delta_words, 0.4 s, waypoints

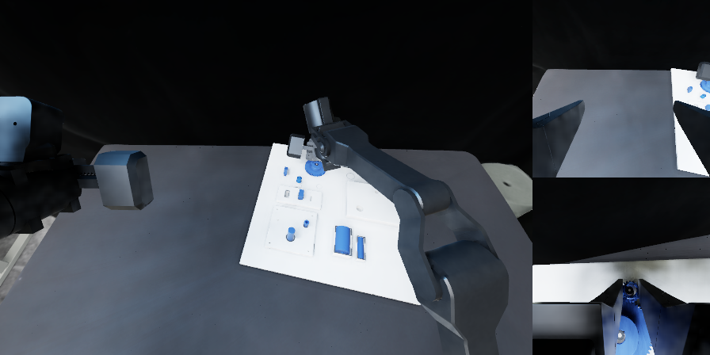R 152 501 444, 17 77 62, 97 0 -26, 12. L -225 243 199, 4 60 80, 100 -1 -4, 86. Camera 537, -2 81 58, 100 2 0

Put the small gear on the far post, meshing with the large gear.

R left 1 down 6 tipaway 0 close 4 L right 0 tipaway 0
